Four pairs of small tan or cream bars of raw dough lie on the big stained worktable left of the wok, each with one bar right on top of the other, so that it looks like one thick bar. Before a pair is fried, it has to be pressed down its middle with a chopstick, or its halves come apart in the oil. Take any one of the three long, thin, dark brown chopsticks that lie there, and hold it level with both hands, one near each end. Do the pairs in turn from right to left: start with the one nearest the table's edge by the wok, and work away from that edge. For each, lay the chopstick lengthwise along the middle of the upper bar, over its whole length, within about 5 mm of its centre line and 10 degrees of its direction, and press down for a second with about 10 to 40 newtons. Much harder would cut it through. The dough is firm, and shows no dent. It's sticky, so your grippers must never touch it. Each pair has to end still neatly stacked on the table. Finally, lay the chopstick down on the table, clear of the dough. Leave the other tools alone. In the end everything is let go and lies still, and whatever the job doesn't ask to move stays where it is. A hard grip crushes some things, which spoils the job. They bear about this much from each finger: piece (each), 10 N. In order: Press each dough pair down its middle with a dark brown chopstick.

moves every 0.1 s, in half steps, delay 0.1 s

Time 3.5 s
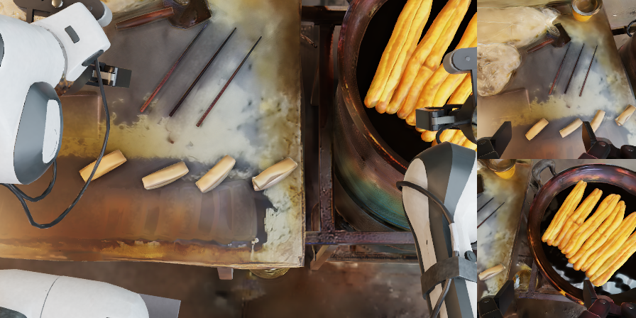C571 R579708341501588547599494508083e554645193 L443709359510591541598499478084e424648212

R467530553497466493500 L528532518495506503500
R462534557496464491495 L529536520495506503495
R460534565496460491495 L532540521495508503495
R469526556497468493495 L528532518496506502495
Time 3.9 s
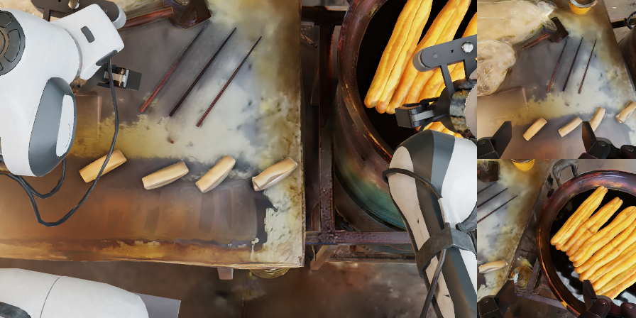C571 R573715348496589545596491526080e560639201 L446714360510592537597500476081e424644217

R466530564496464491500 L531538519496506502500
R462534570496462491500 L533542520495508503500
R469526561496468491500 L530534517496506502500
R464534565496464491494 L533538518495506503494
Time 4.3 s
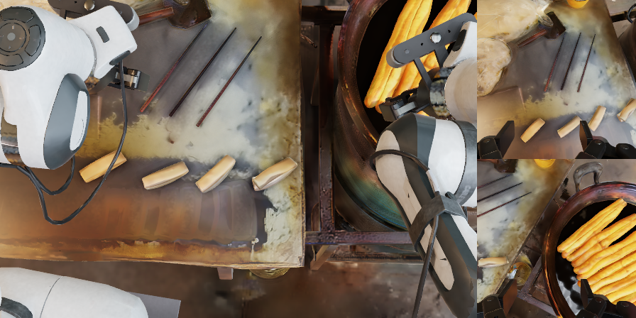C571 R567720355492590543589487543078e565634211 L449720362509593535596500473079e424640222

R461538569496460491494 L533542520495506503494
R468528559497468493495 L530532517496506500494
R464534565497466493500 L533538518494506501500
R458536570497462493500 L533540520494506501500
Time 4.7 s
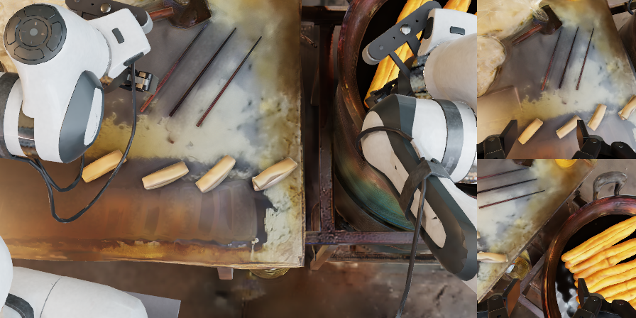C571 R561726361490591539580484558072e568630223 L452726364508594532596501471072e425636228

R466528560497468495500 L530532517496506500500
R462534566497466493494 L533536520494506501494
R458538570496462491494 L534538522494508501494
R464530561497468495494 L532528521496506500495
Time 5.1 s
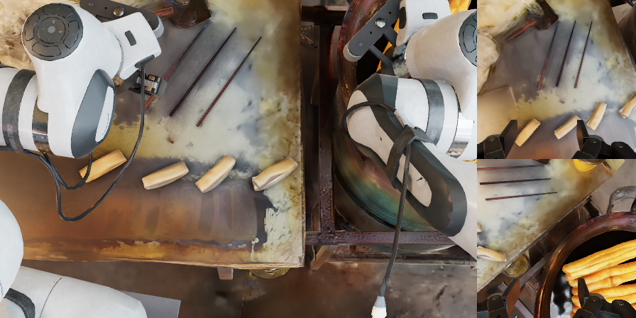C571 R556731368487593535568482571069e568627235 L454732365508595529595502468070e426633234

R460536567497466493500 L533532524494506501500
R458540572497462493500 L536536525494508501500
R468530559497470495500 L532528522496506500500
R464536565498466492494 L536534525494506501493
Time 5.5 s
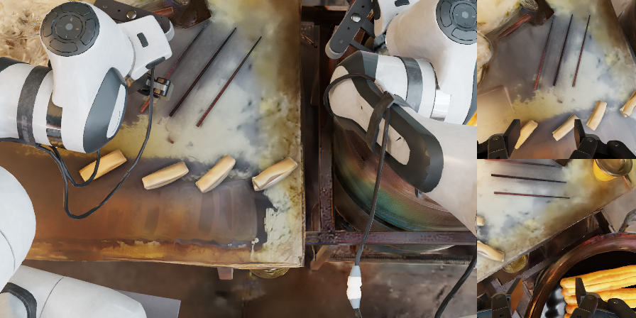C571 R550737375485594531553481583066e565626247 L457737366507596526594502466067e427631241

R460540571498462490494 L536540525494508501493
R466530560499468494494 L532530522496506500494
R462536566497466493500 L533536524494506501500
R459542569496462491500 L536540525494508501500
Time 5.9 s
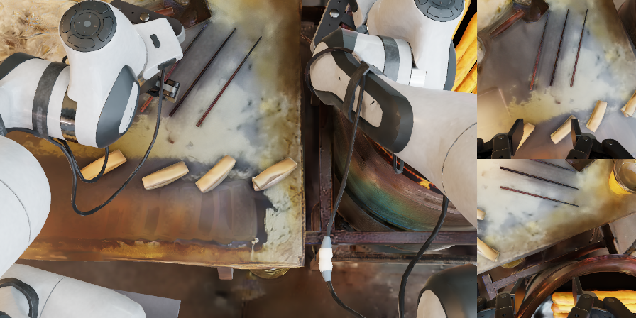C571 R545743382484595527537480591060e561627259 L460743368506597523593502464060e429628249

R468532554497470493500 L532530522496506500500
R461538560495466494493 L535536523493508499493
R456544562494462492493 L536542525493508499493
R464532550494468496494 L531532523496506500493
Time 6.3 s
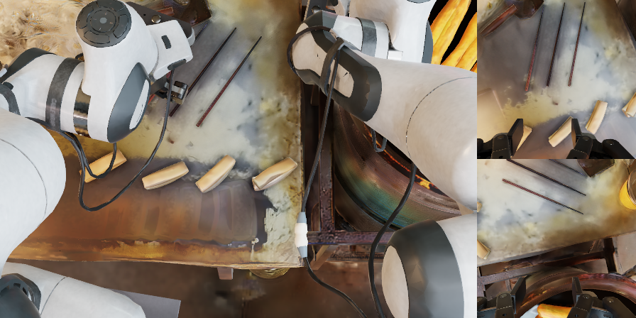C571 R540748389484596524520479596056e555630269 L462749369506598520592503461057e431627256

R457538555495466494500 L533538524494508501500
R451544560494460492500 L533542524494508501500
R445550567494454492492 L539550526492510502493
R441556573491450491492 L539556528492510502493
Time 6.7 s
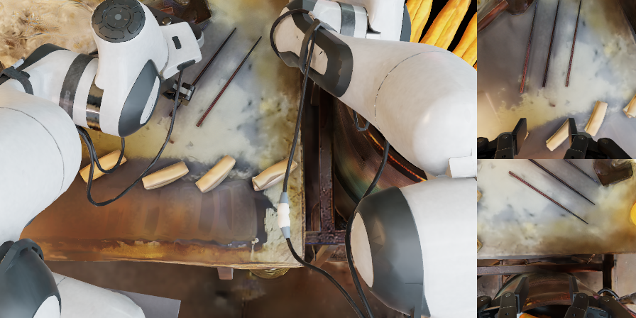C571 R535754395486597520501480598053e550634279 L465754371505598517591503459053e434626264

R445562576491450491489 L540562530492510502489
R448564579491450491500 L540564530492510502495
R450566578491448491492 L539564528491510500491
R452564577491448491495 L539564528489510501495
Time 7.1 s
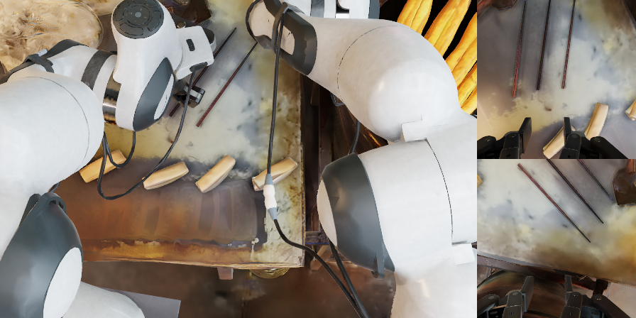C571 R527763404487598513475484595041e544641291 L469763373503599513590503456042e438626275

R455564574493448490495 L539564528491510500495
R457564573492448488500 L539564528492510502500
R460564571492448488500 L539566526492510502500
R460566571491448486500 L536568525492510502500
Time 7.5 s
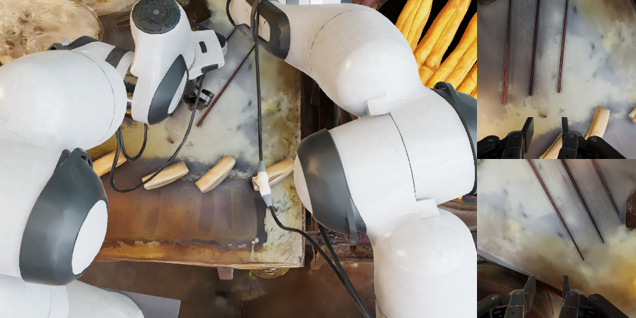C571 R520773412490599507451489586036e539652302 L472772375502600508588502452037e442629287

R462568570494448487500 L534572526492510502500
R467566566494450487500 L531570525492510502500
R476552553494462492500 L528556522494508501500
R483546543495468494500 L524550520496508500500
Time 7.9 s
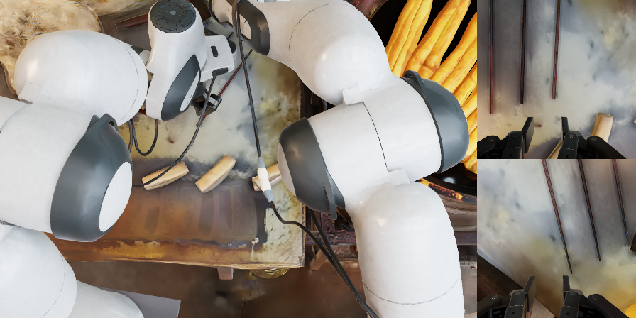C571 R514783420495600503430495572036e536664311 L475782376501600503586501449037e446633297

R488536536496474495500 L522542519497508499500
R493520528497482497500 L517528514499506498500
R496508520497488497500 L515516513
R500500513497492499500 L513506509
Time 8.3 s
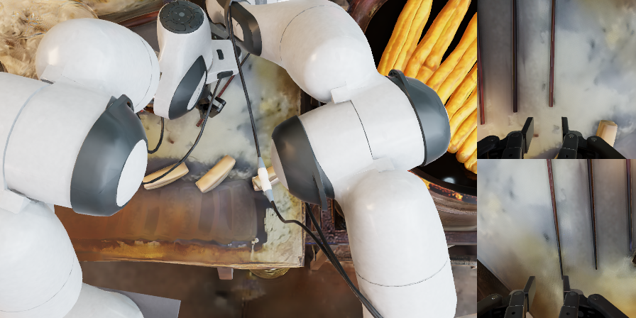C571 R512789423498600502423497563036e535672315 L477788377500600501585500447037e449636303

R502494508 L511498510
R501494506 L510496508
R503494505 L512498508
R503496505 L511498506
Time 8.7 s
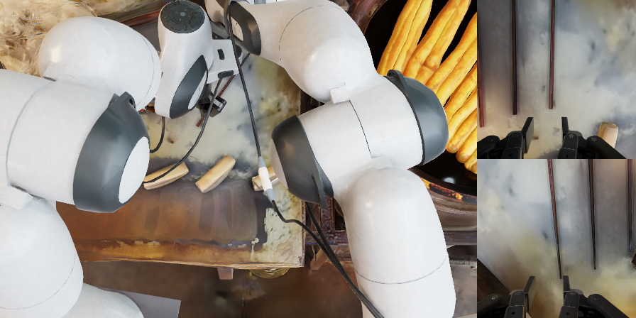C571 R511789424498600501421498562036e535673316 L477788378500600501585500447037e449636304

R502498504 L508500503
R499502503 L504502500
R498504501
R497504499
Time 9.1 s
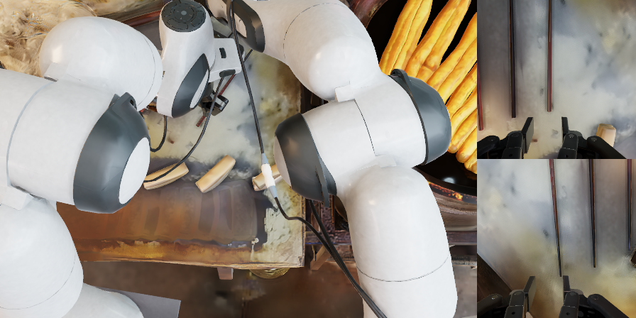C571 R512788425498600501421498561036e536674316 L478788379501600501584500446037e450636304

hold
hold
hold
hold
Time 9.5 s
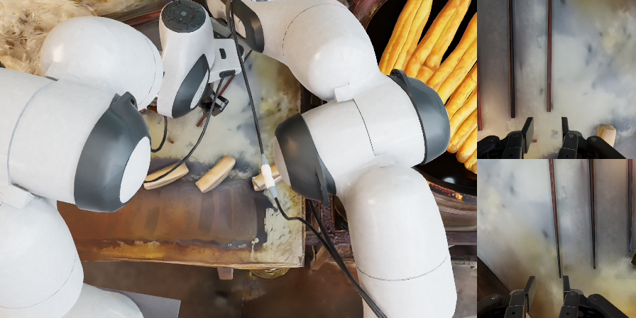C571 R512789425498600500421498561036e536675317 L478788379501600501584500446037e450636304

hold
hold
hold
hold
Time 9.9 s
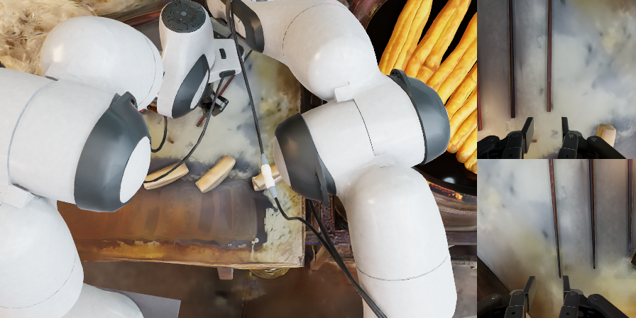C571 R512789425498600500421498561036e536675317 L478788378501600501584500446037e450636304

hold
hold
hold
hold
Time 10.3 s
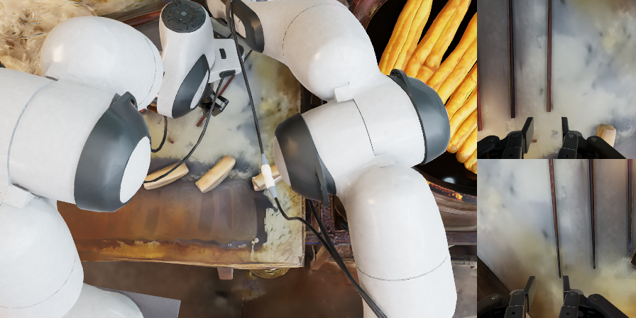C571 R512789425498600500421498561036e536675317 L478788379501600501584500446037e450636304

hold
hold
hold
hold
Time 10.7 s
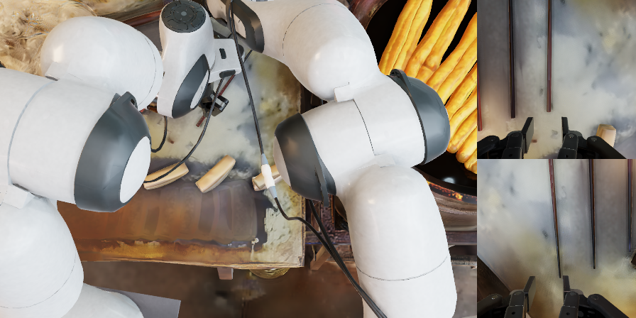C571 R512789425498600500421498561036e536675317 L478788379501600501584500446037e450636304

hold
hold
hold
hold
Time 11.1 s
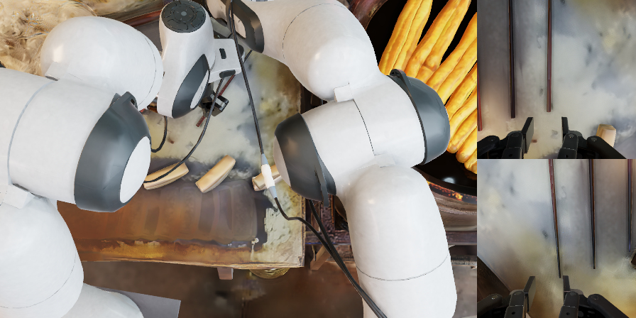C571 R511789425498600500421498561036e536675317 L478788379501600501584500446037e450636304

hold
hold
hold
hold
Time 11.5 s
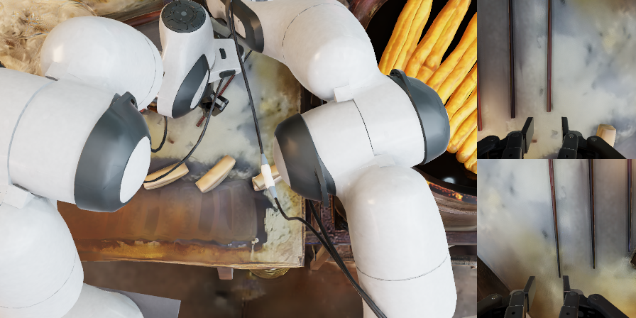C571 R511789425498600501421498561036e536675316 L478788379501600501584500446037e450636304

hold
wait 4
R496510502497496499489 L501506506504504498490
R493520508495490498489 L503514512509508496490
R489544514495488498490 L504540514509506496490
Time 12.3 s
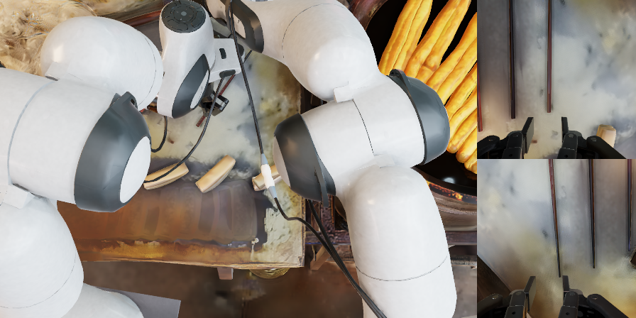C571 R512789425498600500420498561031e536675317 L479788379501600502584500446032e450637305

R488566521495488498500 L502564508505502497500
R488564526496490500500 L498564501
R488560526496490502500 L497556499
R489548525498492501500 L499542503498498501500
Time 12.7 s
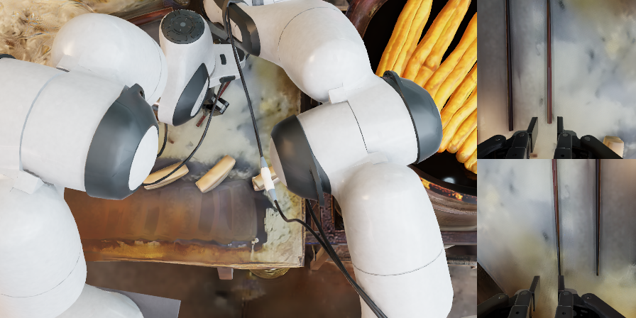C571 R511794425500600499419501558025e535679318 L479794381503600505583501444026e451639309

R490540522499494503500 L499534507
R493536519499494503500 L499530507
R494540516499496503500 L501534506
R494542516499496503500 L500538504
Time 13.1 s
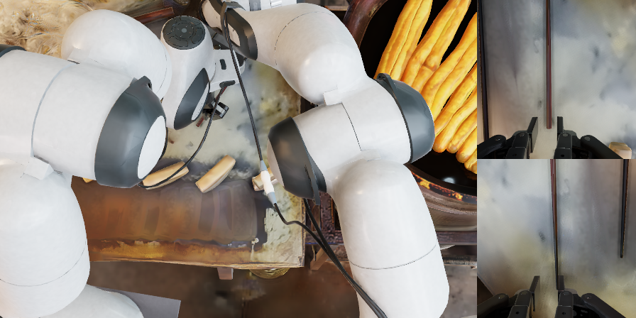C571 R511799426501600498418502557025e534684320 L479799381502600505583501444026e453642312

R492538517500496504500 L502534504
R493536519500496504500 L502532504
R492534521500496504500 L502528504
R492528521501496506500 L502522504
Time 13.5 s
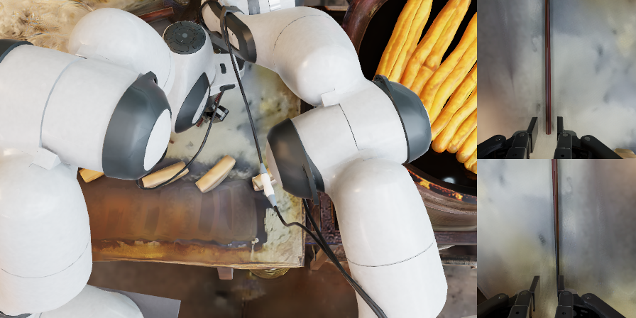C571 R511803425501600497418503557025e534686320 L479803381502600505583501444026e454644315

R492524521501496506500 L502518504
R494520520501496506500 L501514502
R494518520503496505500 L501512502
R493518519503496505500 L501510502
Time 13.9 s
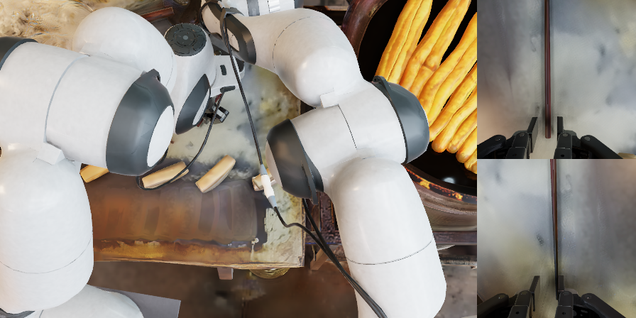C571 R511805426501600497418503557025e534688321 L479805381502600505583501444026e454646316

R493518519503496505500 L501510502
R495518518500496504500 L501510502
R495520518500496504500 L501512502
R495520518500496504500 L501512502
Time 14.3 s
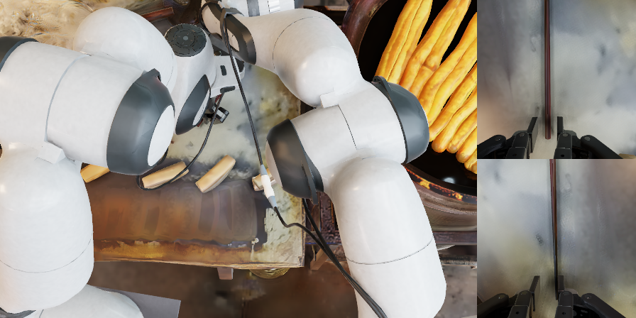C571 R510805426501600497418502557025e534688321 L479805381502600505583501444026e454646317

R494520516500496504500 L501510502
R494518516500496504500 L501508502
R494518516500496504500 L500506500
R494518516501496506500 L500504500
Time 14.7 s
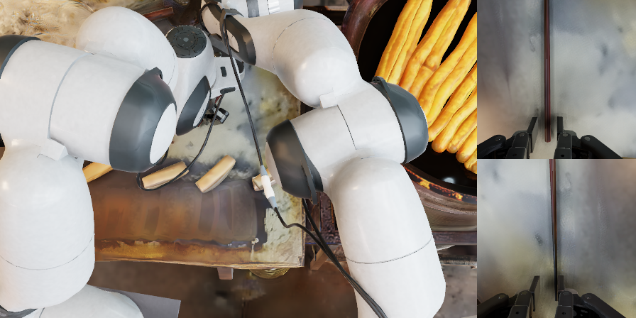C571 R510806426501600497418503557025e534689321 L479806381502600505583501445026e455647318

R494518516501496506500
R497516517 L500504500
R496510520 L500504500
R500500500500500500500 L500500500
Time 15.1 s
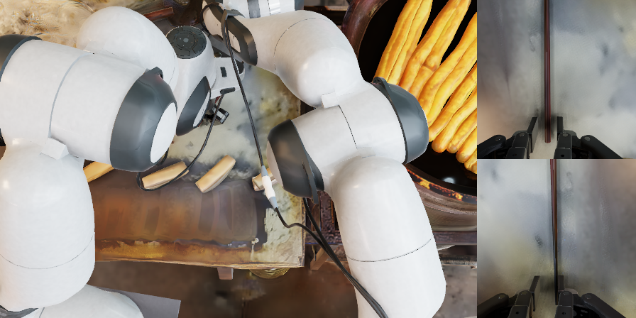C571 R510807425500600497417502556025e534690321 L479807381502600505583501445026e455647318

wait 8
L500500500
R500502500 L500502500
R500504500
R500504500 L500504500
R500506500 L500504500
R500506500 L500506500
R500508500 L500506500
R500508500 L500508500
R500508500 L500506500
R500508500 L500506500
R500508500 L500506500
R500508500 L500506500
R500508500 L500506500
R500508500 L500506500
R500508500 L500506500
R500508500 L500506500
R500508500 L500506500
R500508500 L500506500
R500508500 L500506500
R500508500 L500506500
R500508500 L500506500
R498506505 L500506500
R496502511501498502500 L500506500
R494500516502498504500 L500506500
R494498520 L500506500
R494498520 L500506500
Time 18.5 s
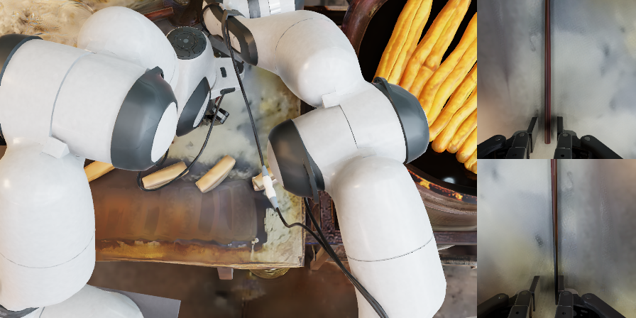C571 R510807426500600497417502556025e535690321 L479807381502600505584501445026e455647318

R494498520 L500506500
R495500518 L500506500
R495500513 L500506500
R495502513 L500506500
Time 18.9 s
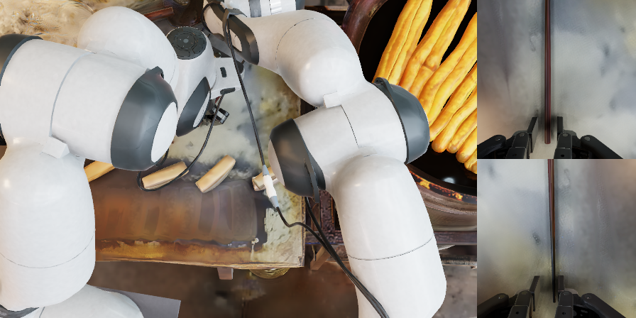C571 R510807427500600497417501556025e535690322 L479807381502600505584501445026e455647318

R496502511 L500506500
R496502511 L500506500
R497502508 L500506500
R498502505 L500506500
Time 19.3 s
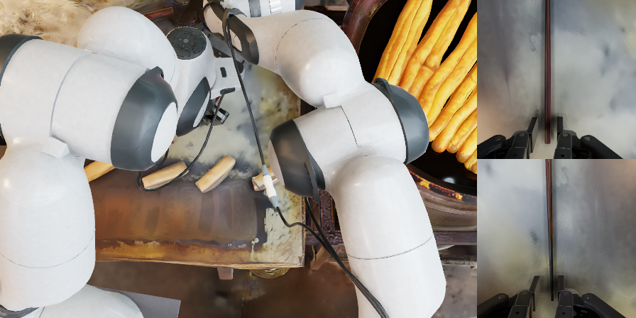C571 R510807427500600498417501556025e535691322 L479807381502600505584501445026e455647318

R498502505 L500506500
R499502503 L500506500
L500506500
L500506500
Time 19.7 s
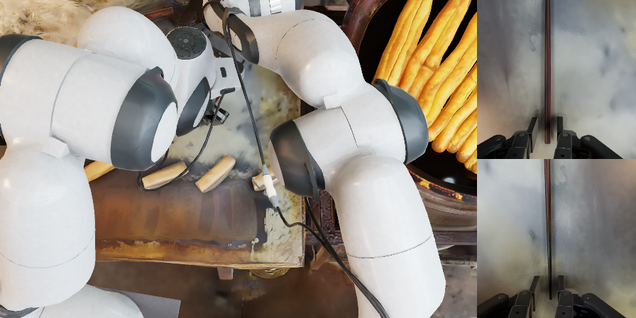C571 R510807428499600498417501556025e535692322 L479807381502600505584501445026e455647318

L500506500
L500506500
L500506500
L500506500
L500506500
L500506500
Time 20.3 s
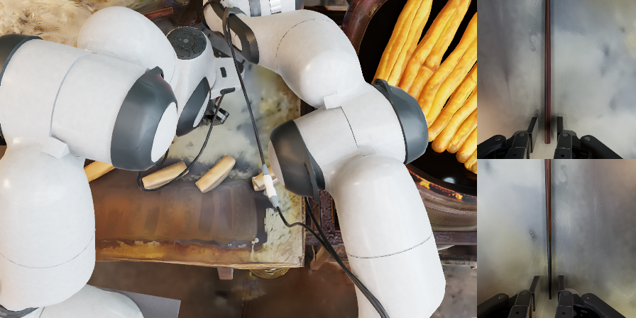C571 R510807428499600498417501555025e535692322 L479807381502600505584501445026e455647318

R500502500501500502491 L500504500500502500494
R500502500501500502491 L501502497499502498494
R500502500501500502482 L501502497499502498486
R500500500500500500490 L500500500500500500491
R500500500500500500491 L500500500500500500492
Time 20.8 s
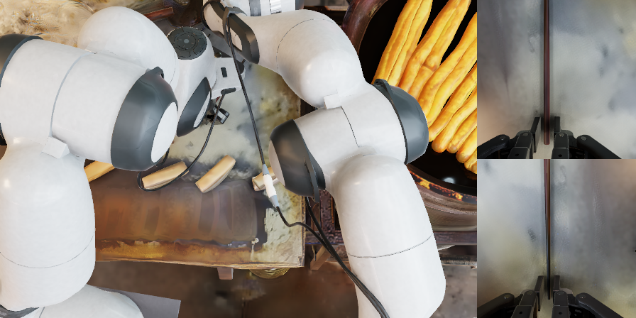C571 R509807428499600498416500555011e535692322 L479807381503600505583501445016e455647318

L499506498
L499506498
L499506498
L499506498
L499506498
L499506498
L499506498
L499506498
R502500499500500500493 L497508497500500500489
R504502498500500500493 L495508498499500498489
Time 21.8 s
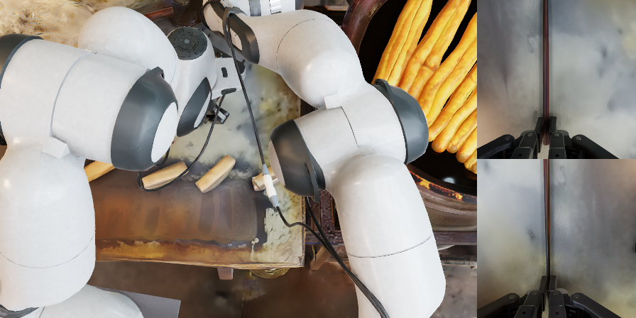C571 R509807428499600498416500555007e535692322 L480807381503600505583501445011e455647318

R504502498500500500493 L495508498499500498489
R504500498 L494508496497500499493
R504486498 L494492496497500499493
R504470498 L494478496497500499493
R505452496 L495460494
R506434493 L496440491
R520416467500508500496 L502422471497506499493
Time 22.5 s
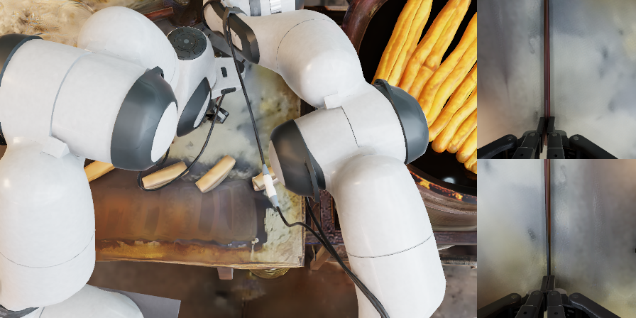C571 R510807429499600498416500554003e536691322 L480807382503600506584501445007e455647318

R533402438500512500496 L507408448497510499493
R544410409499516498496 L510416427497516499493
R548424390500520500496 L507428411498520501494
R546440384500522500496 L505444405498522501493
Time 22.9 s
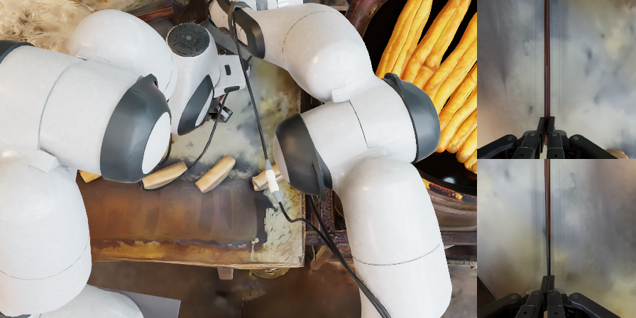C571 R514800425499600498418500557003e537682320 L482801379504600506582500443007e454643313

R546452380500522500496 L504456403499522503494
R547458382502524499496 L506462407499522503493
R546460386503522501496 L504466412499522503493
R546460386503524501496 L504468414501524502493
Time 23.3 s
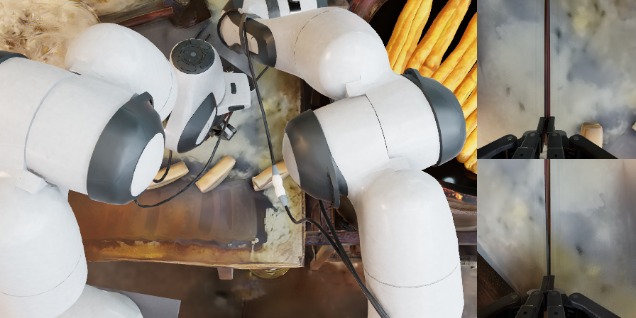C571 R520798411499600496423502564003e539668314 L485798368504600504577499436007e453639307

R546460386504524500496 L505468416501524502493
R544462389504524500496 L504468419501524502494
R543462388505522502496 L504468419501524502493
R541462389505522502496 L504470419503524501494
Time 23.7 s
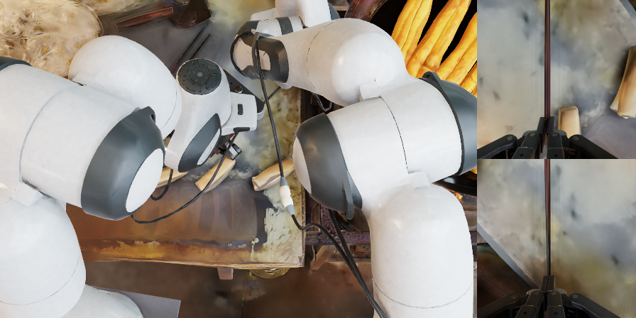C571 R527798398500600496429502570003e541659308 L488798358505600503571499430007e453637304

R540464391505522502496 L503470421503522501493
R539466389505522502496 L503472421503524503494
R538466388503524503496 L503472421503524503494
R538468392505522502496 L504474423503522503493
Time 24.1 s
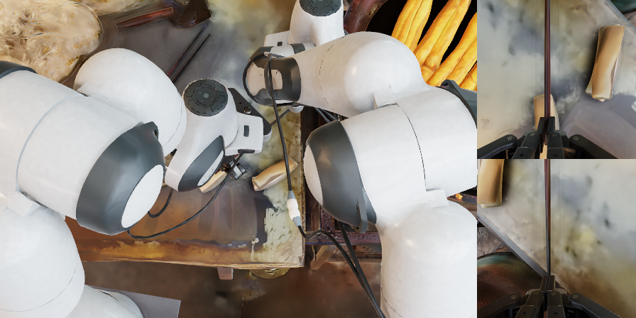C571 R533799385500600496435503576003e543651303 L491799349505600502565498424007e454636301

R534470398505520502496 L504476428503520501493
R531472409505518502496 L503478435503518501494
R525474420506516504496 L501480445503516501494
R518474434506514504496 L497478455503514503493
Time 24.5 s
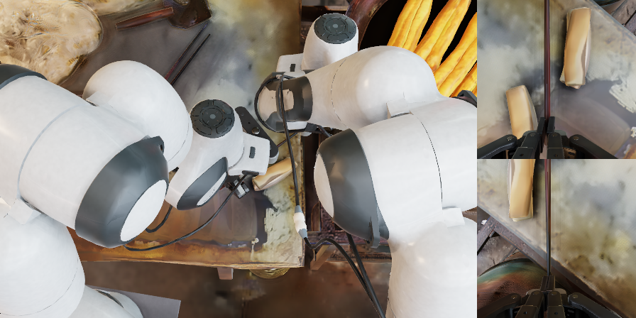C571 R538799373500600496441503581003e545647298 L493800340506600502559498419007e456635299

R513478448506512504496 L494482463503510503494
R510480456505510502496 L493486470503508503494
R507482464505510502496 L491488476503508501493
R505484469505510502496 L491490480503506501493
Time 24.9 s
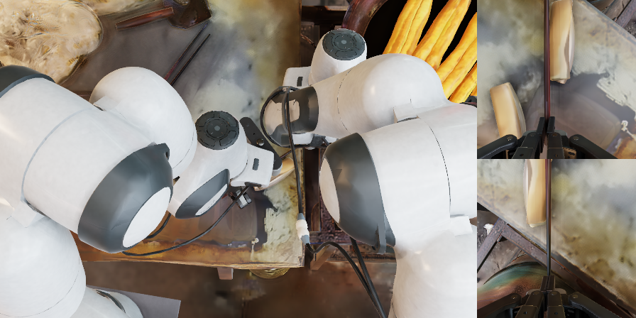C571 R541800368500600496444503583003e546645296 L494800336505600502555499417007e457635298

R503488474505508502496 L491496484503506501493
R502492479506508504496 L490500487
R501490482505506502496 L490500489
R500492485505506502496 L490500489
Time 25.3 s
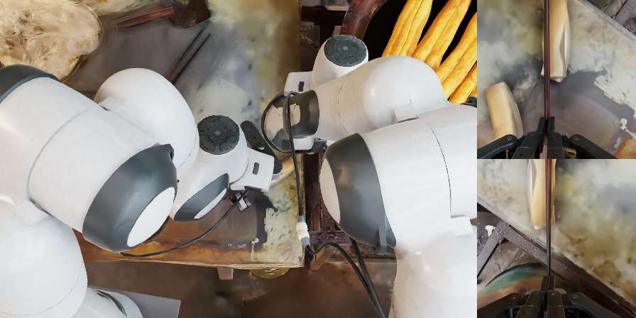C571 R541801366500600497445503583003e546645296 L495802335505600502554499416007e458636299

R498494486503504503496 L489500490
R496492486503504503496 L489498490
R497490488503504503496 L489496490
R497488488503504503496 L489494490
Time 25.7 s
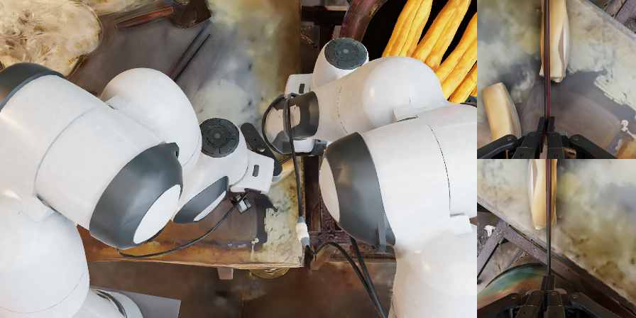C571 R542802365500600497445503584003e546645296 L495803335505600503554499416007e459637300

R498486490503504503496 L490492492
R498486490503504503496 L488490492
R498486490503504503496 L488490492
R498486490503504503496 L490490492
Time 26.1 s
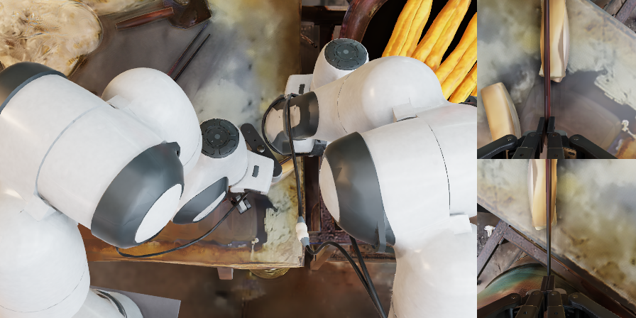C571 R542803365500600497445502584003e546645296 L494803335505600503553499415007e459637300

R498484490 L491490491
R498484492 L494490492
R500484496 L494490492
R499486498 L493490494
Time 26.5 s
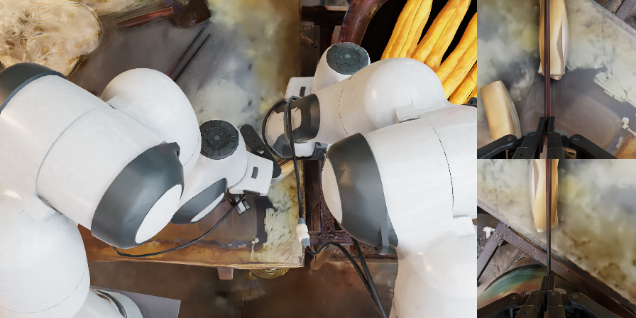C571 R541802364499600498446501584003e546644296 L494803335505600503553500415007e459637299

R498490501 L494492496
R499494503 L495496498
R501500502 L495500498
R501504502 L497502499
